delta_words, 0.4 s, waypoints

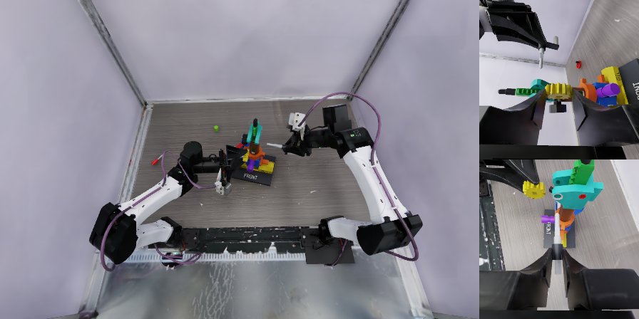R 144 674 423, -83 50 26, 23 -11 97, 18. L -7 708 403, 99 11 7, -9 96 -26, 45. Camera 956, -3 87 49, 100 3 0

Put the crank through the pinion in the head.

R up 3 tipaway 1 close 18 L right 13 up 30 away 1 tipaway 9 cw 3 tipright 4 close 45
